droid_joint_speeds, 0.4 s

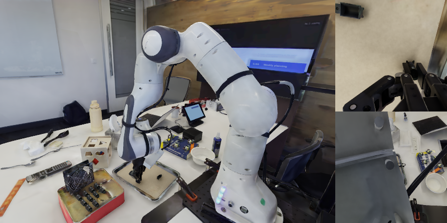R joints 13 48 3 -134 27 184 -32, 430 91 26, 0 1 -100, -33 94 1, 16. Camera -131 487 664, 65 -68 -35, -70 -71 6

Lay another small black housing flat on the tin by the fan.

[0.09, -0.23, -0.09, -0.12, -0.03, -0.13, -0.03, 1.00]
